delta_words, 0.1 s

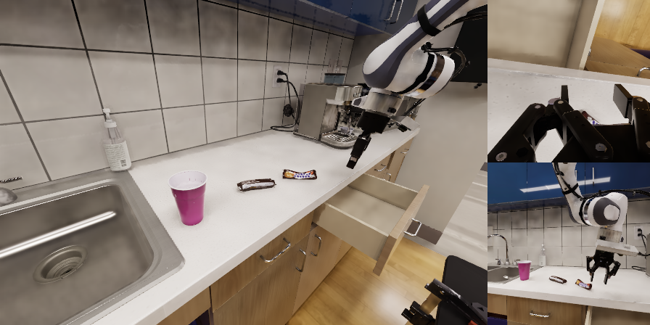R 359 268 577, -23 97 -6, -57 -18 -80, 55. Camera 541, 1 42 91, 100 -2 0

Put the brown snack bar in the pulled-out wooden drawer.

R left 35 down 7 away 14 tipaway 1 ccw 10 tipright 3 close 1
